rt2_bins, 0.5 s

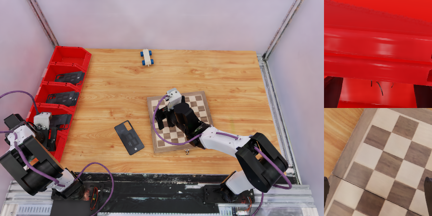R 317 -45 104, 74 51 -45, 55 -84 -4, 91. L 177 473 26, 34 6 -94, 0 -100 -6, 66. Camera -157 -26 992, 49 0 -87, 2 -100 1

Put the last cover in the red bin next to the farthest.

0 128 128 128 128 128 128 0 128 128 140 124 122 127 72
